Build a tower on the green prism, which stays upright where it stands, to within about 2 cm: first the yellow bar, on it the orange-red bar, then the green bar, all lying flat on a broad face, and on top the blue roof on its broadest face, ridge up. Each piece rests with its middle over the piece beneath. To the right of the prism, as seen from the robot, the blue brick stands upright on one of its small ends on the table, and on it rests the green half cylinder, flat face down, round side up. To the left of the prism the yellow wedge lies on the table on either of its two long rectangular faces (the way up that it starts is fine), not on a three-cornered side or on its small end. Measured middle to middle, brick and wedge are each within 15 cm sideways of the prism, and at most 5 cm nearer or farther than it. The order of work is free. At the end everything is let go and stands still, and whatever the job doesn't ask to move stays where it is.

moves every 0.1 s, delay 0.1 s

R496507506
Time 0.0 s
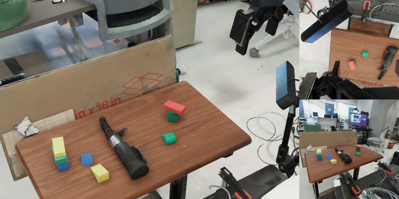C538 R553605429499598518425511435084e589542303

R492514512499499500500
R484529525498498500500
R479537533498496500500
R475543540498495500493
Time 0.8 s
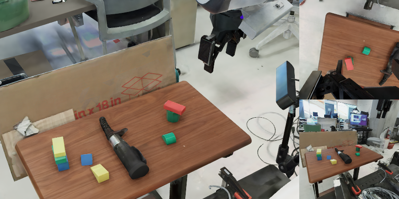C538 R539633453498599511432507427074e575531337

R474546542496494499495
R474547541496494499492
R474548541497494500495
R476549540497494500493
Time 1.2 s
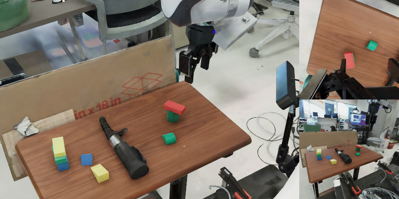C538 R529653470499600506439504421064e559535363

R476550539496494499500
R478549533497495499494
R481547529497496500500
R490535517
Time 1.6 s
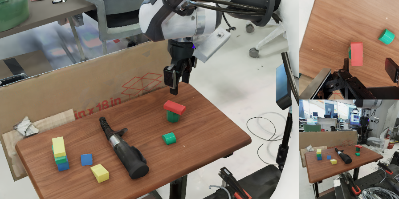C538 R520674484500600501446501416057e546547384

R494525511
R498509503
R498502500
hold
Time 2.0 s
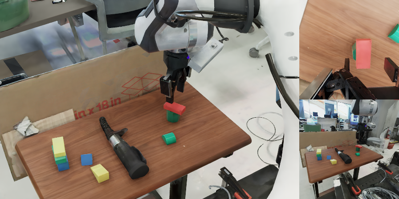C538 R519683488500600500447500415055e542554391

hold
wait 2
R500510499
R501520499
R501525500
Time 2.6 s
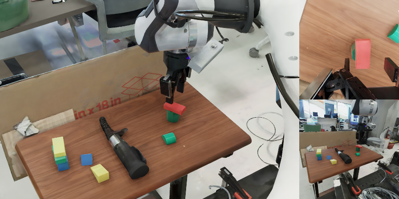C538 R519685487500600499447499415055e542554391

R500522502
R499512501500499500491
R499508502500499500491
R499505502500500500460
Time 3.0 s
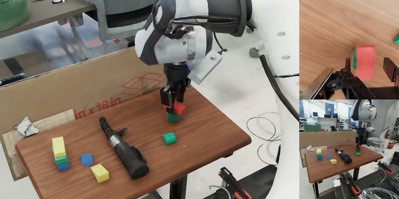C538 R519693487500600499447499415050e541558394

R499503502501500500460
R500501501501500500460
R500500500500500500467
R500491500500500499472
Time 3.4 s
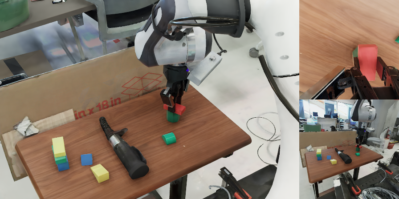C538 R519694488500600500448500415028e541558394

R500483500500500499472
R490480499500505500472
R481486497500510500490
R462500496500517499490
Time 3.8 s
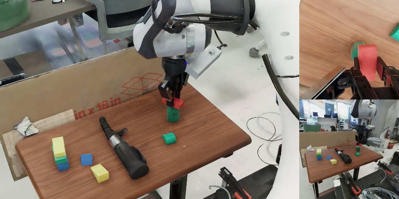C538 R516687487499600500443499418028e540556392

R450508496500524499490
R447515497500526499490
R453516498500526499490
R470515500500520499490
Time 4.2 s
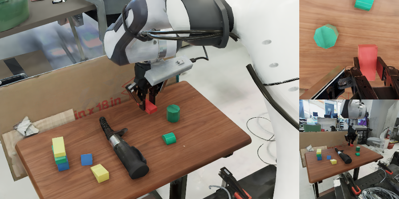C538 R496691485500600500419500442028e531561392

R480513501500513500490
R494508502500506500490
R500502502
R500498501
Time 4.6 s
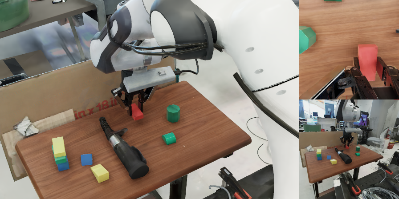C538 R489696485500600499410500456028e526566393

R500499501
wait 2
R500508501
R500516501
R500520502
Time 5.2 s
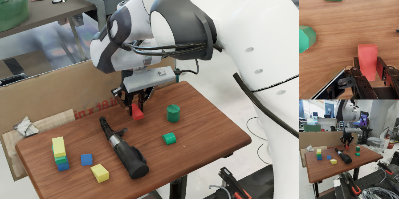C538 R489697485500600499411500455028e526567393

R499517502
R499509501
R499507501
R498504501501500501527
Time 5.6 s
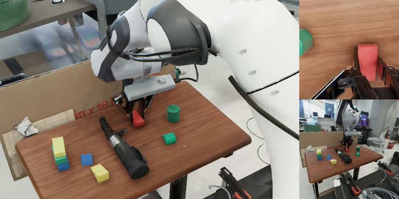C538 R490703486501600499411500455028e525570395

R498503501501500500527
R499500501500500500527
R500499500500501500519
R500489501500501500510
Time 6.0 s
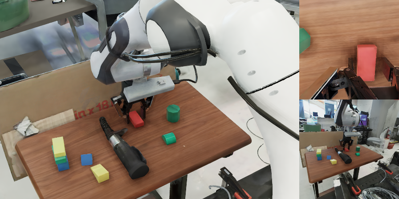C538 R489703486500600500411500455049e525570395

R500480500
R490469489
R481467480500501500500
R464472465500503500500
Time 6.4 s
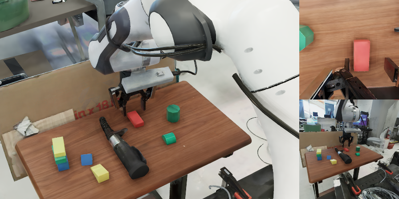C538 R486694484500600500410500456055e525565392

R457478459500505499500
R453484455500506499500
R453486456501506499500
R454487457500506500500
